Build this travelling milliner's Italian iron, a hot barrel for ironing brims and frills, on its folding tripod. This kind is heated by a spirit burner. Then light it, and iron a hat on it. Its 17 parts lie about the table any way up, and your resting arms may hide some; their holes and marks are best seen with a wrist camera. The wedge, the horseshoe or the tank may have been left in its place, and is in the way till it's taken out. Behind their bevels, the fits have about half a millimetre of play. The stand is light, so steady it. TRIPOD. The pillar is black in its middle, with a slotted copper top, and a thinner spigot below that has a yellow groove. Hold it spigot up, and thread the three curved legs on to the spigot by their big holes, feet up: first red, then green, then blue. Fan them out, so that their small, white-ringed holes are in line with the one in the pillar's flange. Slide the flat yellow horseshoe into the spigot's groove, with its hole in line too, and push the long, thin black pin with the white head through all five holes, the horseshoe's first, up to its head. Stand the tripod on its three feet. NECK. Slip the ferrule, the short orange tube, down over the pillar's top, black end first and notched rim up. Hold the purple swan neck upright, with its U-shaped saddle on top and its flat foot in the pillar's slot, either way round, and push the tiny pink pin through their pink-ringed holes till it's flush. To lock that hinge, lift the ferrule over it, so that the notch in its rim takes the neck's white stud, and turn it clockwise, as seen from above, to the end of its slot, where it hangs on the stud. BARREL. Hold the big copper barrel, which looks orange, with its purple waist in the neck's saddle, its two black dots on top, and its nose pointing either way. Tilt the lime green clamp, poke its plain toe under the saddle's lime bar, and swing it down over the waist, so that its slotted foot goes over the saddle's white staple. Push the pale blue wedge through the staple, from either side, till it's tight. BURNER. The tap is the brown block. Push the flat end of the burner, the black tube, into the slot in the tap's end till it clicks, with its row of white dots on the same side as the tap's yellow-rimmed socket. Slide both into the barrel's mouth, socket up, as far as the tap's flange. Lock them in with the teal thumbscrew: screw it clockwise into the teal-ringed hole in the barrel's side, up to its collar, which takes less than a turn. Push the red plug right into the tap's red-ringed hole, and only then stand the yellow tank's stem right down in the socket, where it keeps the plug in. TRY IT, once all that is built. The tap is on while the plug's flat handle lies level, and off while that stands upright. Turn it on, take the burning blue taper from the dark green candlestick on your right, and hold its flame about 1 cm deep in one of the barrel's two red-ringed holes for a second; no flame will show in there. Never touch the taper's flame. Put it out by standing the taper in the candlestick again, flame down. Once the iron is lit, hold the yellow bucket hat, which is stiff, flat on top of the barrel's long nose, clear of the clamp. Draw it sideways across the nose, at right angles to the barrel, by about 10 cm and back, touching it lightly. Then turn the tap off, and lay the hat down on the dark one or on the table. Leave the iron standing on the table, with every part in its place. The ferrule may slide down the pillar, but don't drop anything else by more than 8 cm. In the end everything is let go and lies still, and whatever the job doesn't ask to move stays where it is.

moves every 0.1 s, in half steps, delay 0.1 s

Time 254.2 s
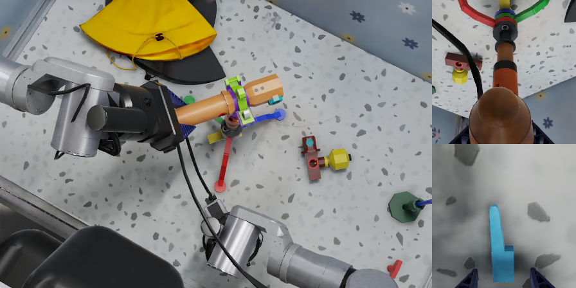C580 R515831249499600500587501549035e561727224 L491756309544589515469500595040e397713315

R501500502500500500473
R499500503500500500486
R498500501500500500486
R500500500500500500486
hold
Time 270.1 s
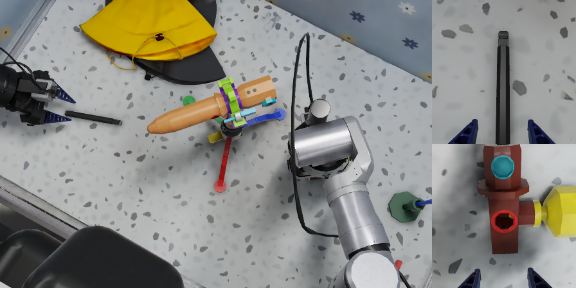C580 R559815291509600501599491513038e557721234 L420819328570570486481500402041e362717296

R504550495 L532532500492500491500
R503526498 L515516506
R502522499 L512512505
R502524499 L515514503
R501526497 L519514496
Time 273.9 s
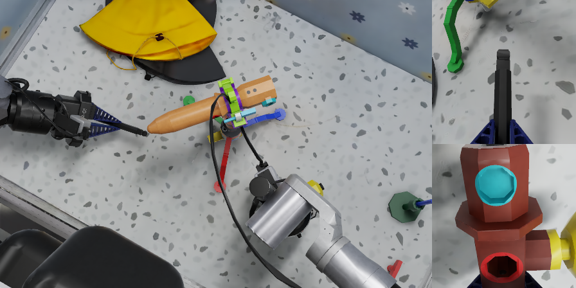C580 R544809264514599505587485547026e568716216 L449812318584553495471538412013e357725287

R472484449500480496490 L535492485519506489490
R462484437498476497490 L542490476520508486490
R477490463499486498490 L525492488511506491490
R493498488 L532492484515506489490
L551488476528510484490
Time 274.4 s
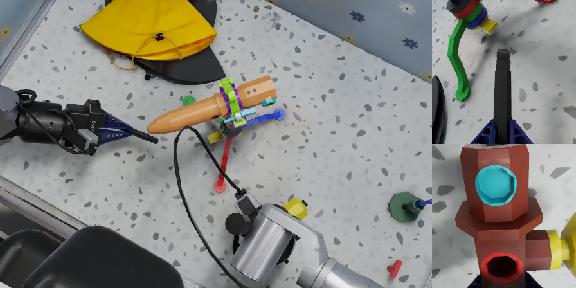C580 R537806254515599507579484559026e570715212 L457810315589546498470553421013e357731283

L562486467530512481490
L560486473530512481490
L558486472530510481490
L556488473529510482490
L558488472529512482490
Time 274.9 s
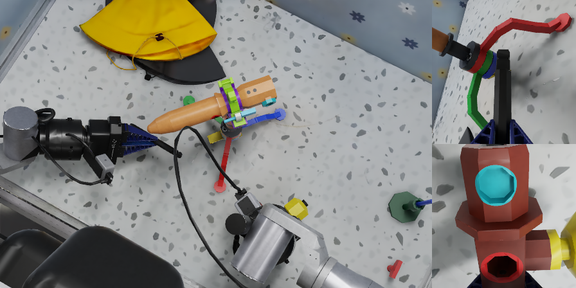C580 R538806254515599507579483559026e570715212 L472807307595531499474578443013e361745274

L559486474531512482490
L559486474531510482490
L559486474530510481490
L559486474530512481490
L558486477531512482490
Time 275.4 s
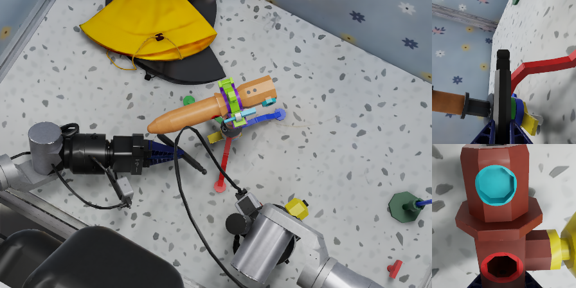C580 R538806254515599507579483559026e570715212 L487804299599516496483594471013e371757267

L558486477531512482490
L559486474530512481490
L555488476527510483490
L546490481523508487490
L538492486519508489490
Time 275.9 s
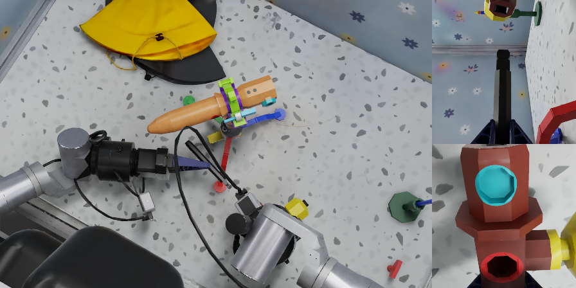C580 R538806254515599507579483559026e570715212 L501801292599503488497600500013e384765264

L521494493510504494490
L518496495509504495490
L518494492510504494490
L521492493509504492490
L517494493508504493490
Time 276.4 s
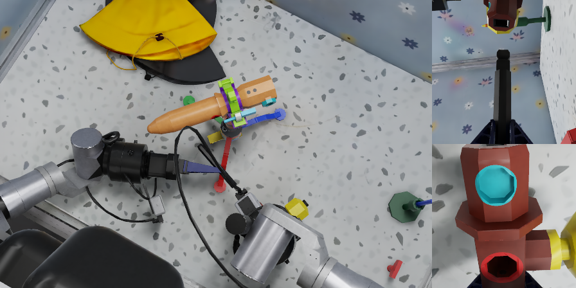C580 R538806254515599507579483559026e570715212 L506800289599498484504599511013e391767264

L516496496507504496490
L515496494507504496490
L515494494507502496490
L513494495505502497490
L510496497
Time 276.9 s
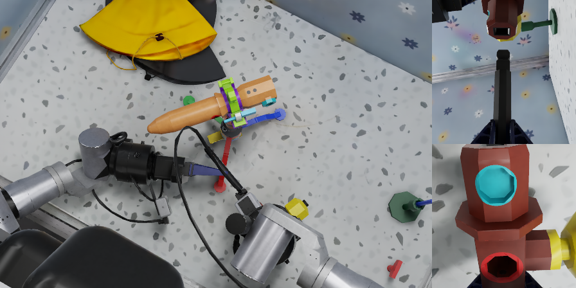C580 R538806254515599507579483559026e570715212 L509799288598496482507598517013e395768265

L505496497
L503498498
L503498498
L503496498
L503496498
L503498498
hold
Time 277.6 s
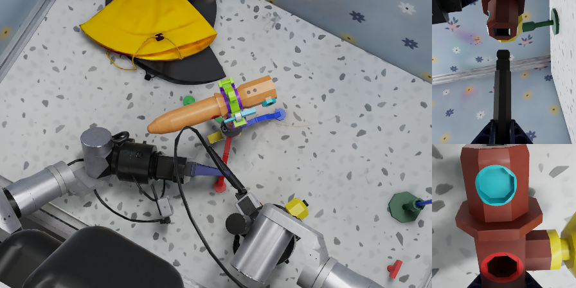C580 R538806254515599507579483559026e570715212 L510799288598495481508598518013e396768265

hold
hold
L503500494
L506500490
L508500489
L507502487501500502490
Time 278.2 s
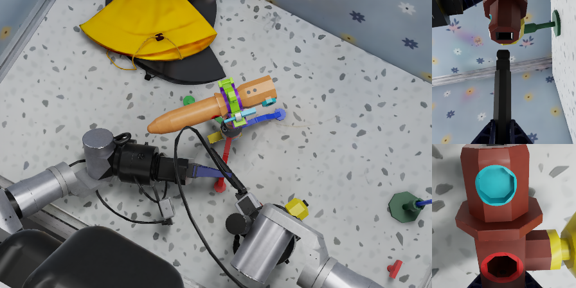C580 R538806254515599507579483559026e570715212 L512798287598495481508598518013e396769265

L507502487
L503502489
L502502495
hold
hold
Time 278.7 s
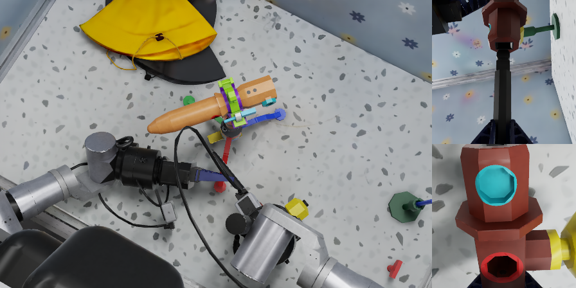C580 R538806254515599507579483559026e570715212 L513798285598496481508598518013e396769264

hold
L503502494
L506502490
L507502492
L507502492
L508502491
L506502490
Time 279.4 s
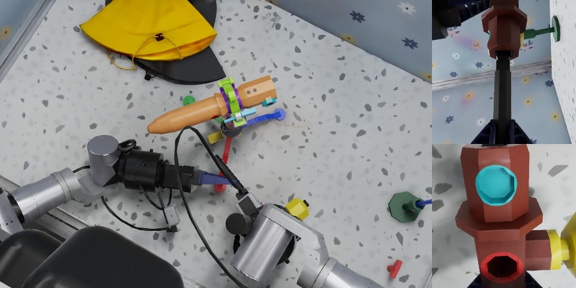C580 R538806254516598507579483559026e570715212 L514799283598496481507598518013e397769263

L506500490
L508500489
L508500491
L508500491
L508500491
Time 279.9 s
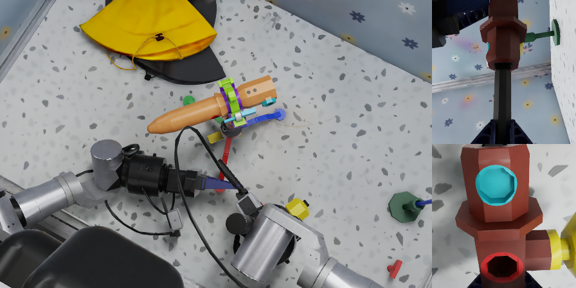C580 R538806254516599507579483559026e570715212 L516799280598496481507598518013e398770262

L507500492e497498506
L507500492e497498506
L509500488
L509500488
R495498503 L507498492
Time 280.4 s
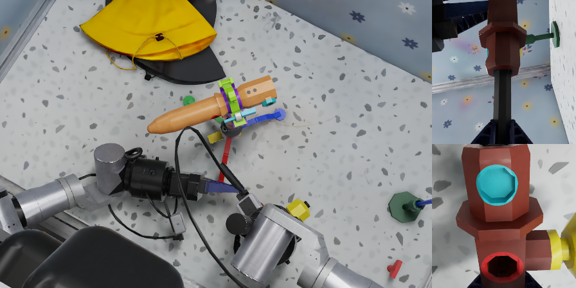C580 R539806253516598506579483559026e570715212 L517800279598496481507598518013e398770262

R493500504 L504498491
R493500504 L504498491
R494500506 L505498493
R492498507 L505498493
R492498507 L505498493
R492498507 L503496494
R492498507 L503496494
R492498507 L503496494502500499520
R492498507 L503496494502500499520
R496498505 L502498495500502500514
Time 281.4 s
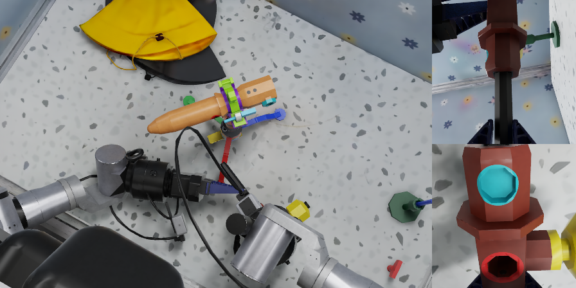C580 R538806253516599507579484559026e570715212 L518799278598496481507598519024e398770262

R504500500
hold
hold
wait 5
R517496518509504495490 L471500505
R535492538516508491490 L442502512
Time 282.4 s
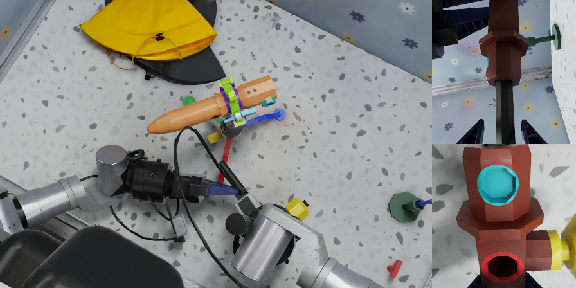C580 R539806254516598508579482558026e570715212 L517799278598496481507598519031e397769262

R540490542517510490490 L428504515500498500500
R526492529512506493490 L450500510
R529492532514506492490 L464486513512494500539
R542490545520510491490 L464470518522492499539
R542492543518510492490 L464470518522492499524
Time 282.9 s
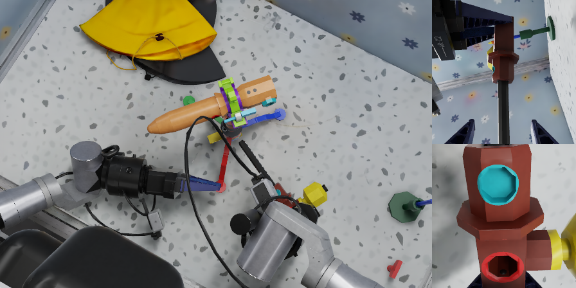C580 R548803264526594521581467548026e570714211 L504798281599498483506596526055e387767260

R541490544517510490490 L474472515523490501505
R545488548521512488490 L479468516526490501500
R541490544520510491490 L483468514523492501500
R540490542518508492490 L481470515523492501500
R545484548521510488490 L478468515523490501500
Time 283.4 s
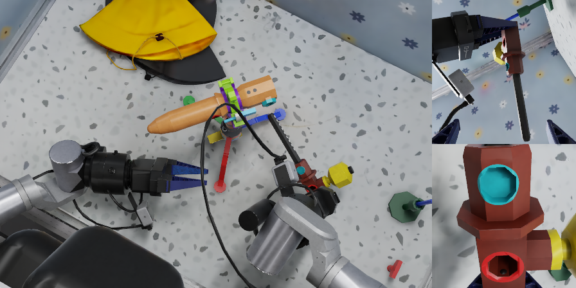C580 R560800276538586535581451533026e570715210 L498791286600502491503588547069e377764257

R541486544519508489490 L481470515523490501500
R537484541520506491490 L483470514523492501500
R542480545522508490490 L481468515526490501500
R538482543519506489490 L481470515523490501500
R535478542519504489490 L481470515523492501500
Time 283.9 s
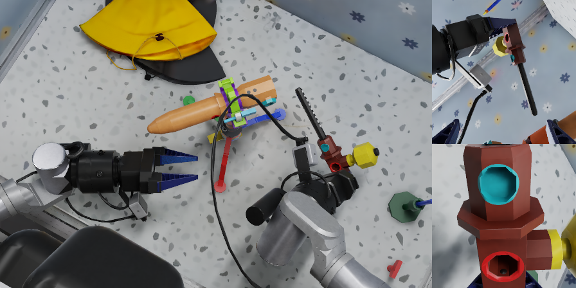C580 R572795289549573548577438516026e570716211 L493783290600504500497575566069e371761253

R540474542522504490490 L480468518526490501500
R536474539520504491490 L481470515523490501500
R536472539521504488490 L482470513523492501500
R536466544523502487490 L479470516526490501500
R534470536519502489490 L481472515523492501500
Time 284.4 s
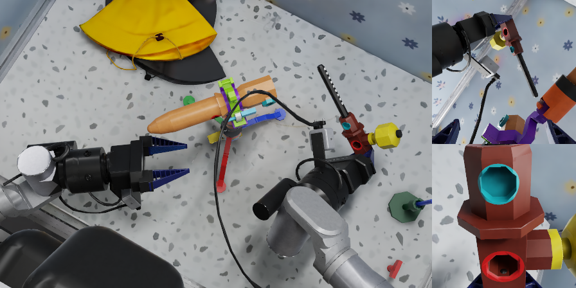C580 R583787300558556559569428500026e569718211 L489776293600505509490558581069e367758248

R534464536522500490490 L481470515522492502500
R533460539524498489490 L480466518526490501500
R532464532519500489490 L481470515523490501500
R529462534518498487490 L481470515522490499500
R527454540522496485490 L479466516526490501500
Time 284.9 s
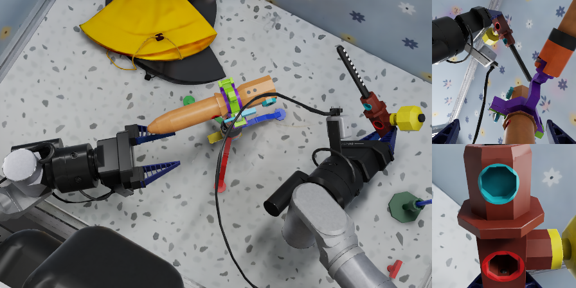C580 R592775311563534569560422484026e569720212 L483767298598502518482536592069e365756242

R525462532519496489490 L483470514522492502500
R520460532518494487490 L481470515523490501500
R519450538521492484490 L479466519528488500500
R515462531516492488490e495516498 L483472514521492500500
R513456532518490487490e496514497 L479468516526492501500
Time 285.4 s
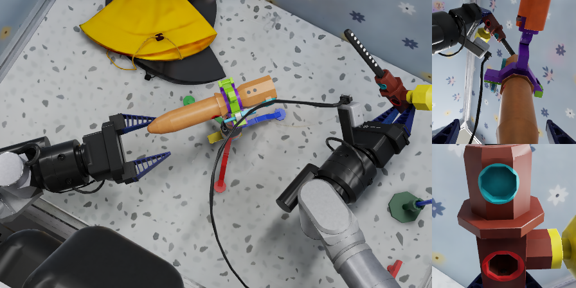C580 R597763319562514577552419473026e568721212 L479760302597499526474516595069e365755237

R513442539523486480490 L475458521533488502500
R505436541522482478490 L483472514521492500500
R500444537518482479490 L495492503
R501468522511488487490
R495470524508486486490
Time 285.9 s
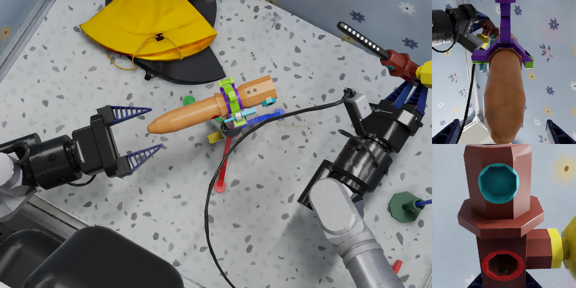C580 R599749328551489585542416465026e567723213 L476755305595495531469499595069e366756233

R486458533512478480490
R481458536510476476490
R478468531504476475490
R473478529501474477490
R474484526498474476490
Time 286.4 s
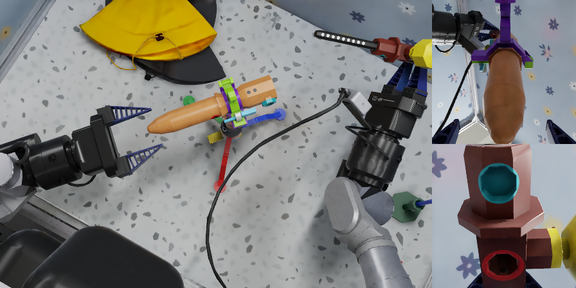C580 R593738337525474593532411467026e567722215 L476755305595495531469500595069e366756233

R473496522494474473490
R477504520490476474490
R480518518486478476490
R483522514485480474490
R487530510482482476490
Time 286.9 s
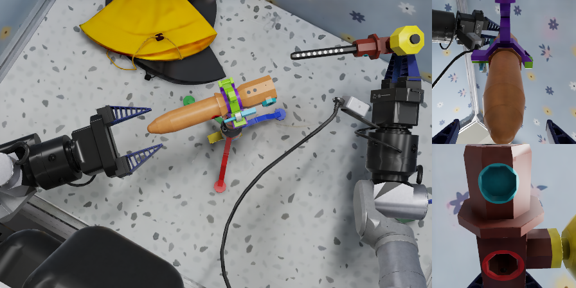C580 R586740342499479598518404480026e567719218 L476755305595495531469500595069e366756233

R492528507485486481490
R496524505487490485490
R497512504493496492490
R497508504494496494490
R495512503493494492490
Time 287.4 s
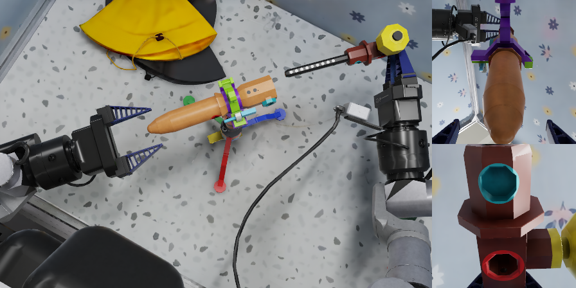C580 R584746343487492599506400492026e566716221 L476755305595495531469500595069e366756233

R497512504493494492490
R496512505493496492490
R496510505495496491490
R495512503493494492490
R497508502495496496490
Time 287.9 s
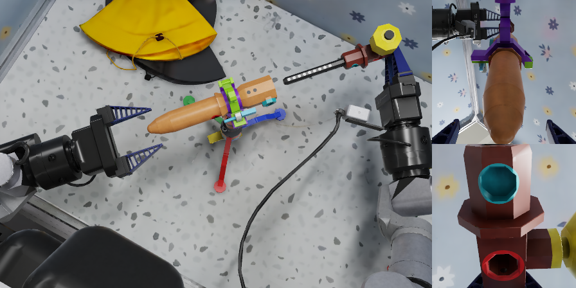C580 R584749343482499598498400499026e565716223 L476755305595495531469500595069e366756233

hold
hold
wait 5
R490498494502500499490 L526500510
R480496488503502498490 L555498520502500499500
R482498489 L550494511
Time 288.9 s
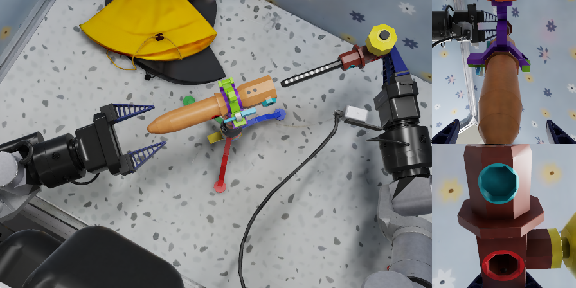C580 R582749343482500598496400499026e566715223 L479755306595495532468500595069e367757236

R465504487 L550496511
R449504483 L563498517
R457506485 L547494510
R454504484 L519496501502502499460
R447504479 L504500500500500500460
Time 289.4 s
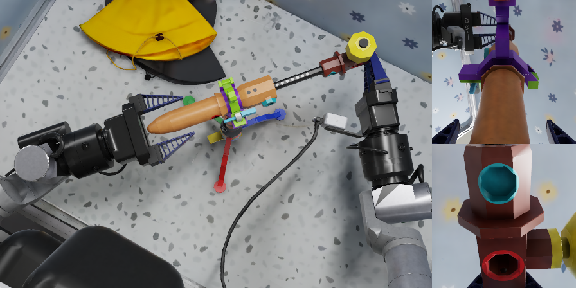C580 R573749340482499598496400498026e569713217 L491754310595494531469499595062e372761248

R438508480 L503498498500500500460
R446506482 L502498499503500501462
R457504485e505510476 L502498499502500499461
R476502490e503510485 L502498499500500500461
R482502492
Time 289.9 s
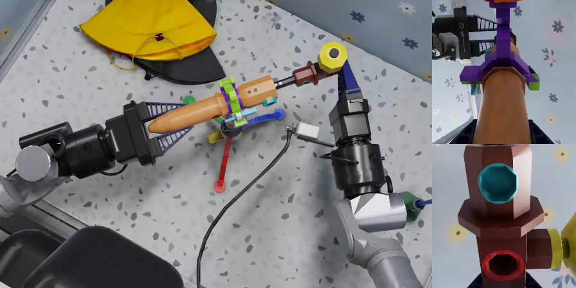C580 R560750336482499598496400498026e570714211 L491754310595494531469499595040e372761248

R482502492
R477504492
R484502493
R487502493
R488502495
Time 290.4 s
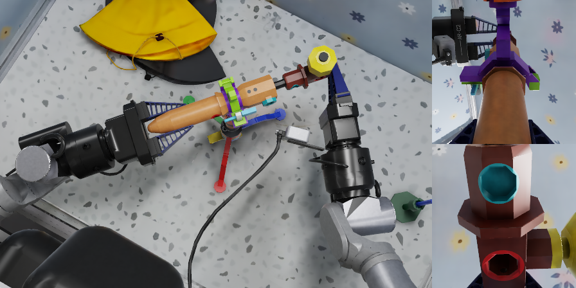C580 R556750334482499598496400499026e571714209 L491754310595494531469499595040e371761248

R488500495
R488500495
R493500495
R496500497
hold
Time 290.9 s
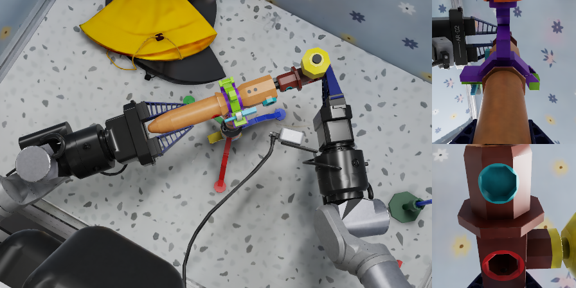C580 R553751334482499598496400499026e571715209 L491754310595494531469499595040e371761248

hold
hold
R494502497
R491504496
R492504498498500501490
R496502500
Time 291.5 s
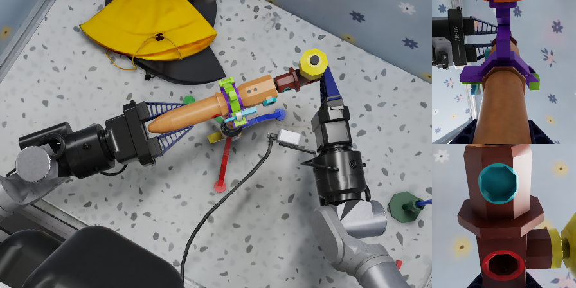C580 R552751333482500598496400499026e571715209 L491754310595494531469499595040e371761248

hold
hold
hold
R495500498
R489500497
R488500495
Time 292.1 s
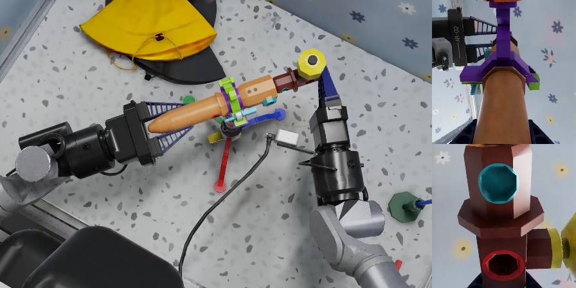C580 R551751333482500598496400499026e571715209 L491754310595494531469499595040e371761248

R490500494
R490500494
R488502495
R488502495
R488502495
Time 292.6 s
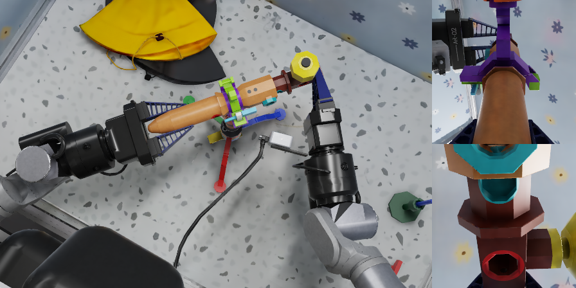C580 R548751332482500598496400499026e571715208 L491754310595494531469499595040e371761248

R489502497
R489502497
R486502496
R485502494
R485502494
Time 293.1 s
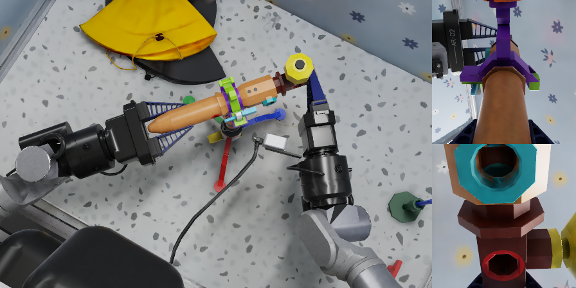C580 R545751331482500598496400499026e571715208 L491754310595494531469499595040e371761248

R486502496
R488502495
R488502495
R486502496
R484504495
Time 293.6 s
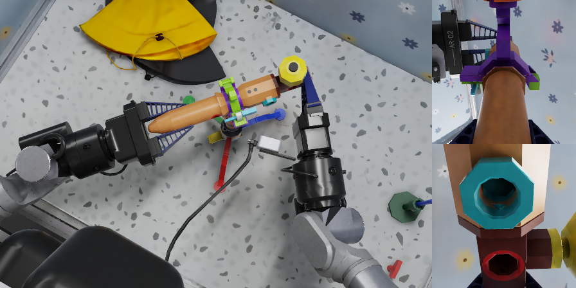C580 R543751330483500599496400499026e571716208 L491754310595494531469499595040e371761248

R485504497
R500500500500500500490
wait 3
R497500499500500500514
R497500499500500500514
R500500500500500500511
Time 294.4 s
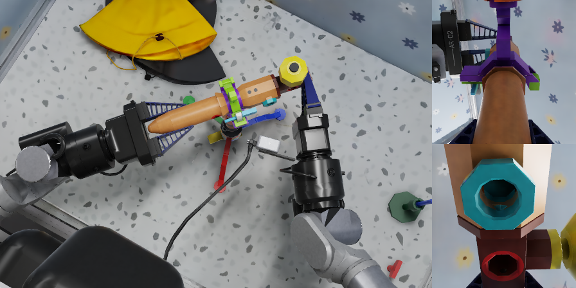C580 R543751330484500599496400499032e571716208 L491754310595494531469499595040e371761248

R503502501
hold
hold
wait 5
R504500470499500503500
R508498441499498507500
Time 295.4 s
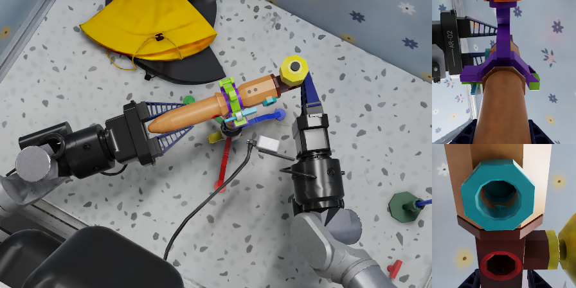C580 R543751329484499599496400499038e571716207 L491754310595494531469499595040e371761248

R513502429499498507500
R506502458
R498500480498498517530
R496490484497494531530
R498488488497494536517
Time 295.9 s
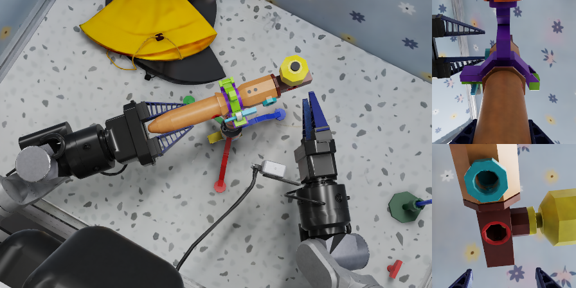C580 R545750318482498598509400500058e573713199 L491754310595494531469499595040e371761248

R496490493497494536500
R493492495497494536500
R497490495496494534500
R497490495496494534500
R498490497497494536500
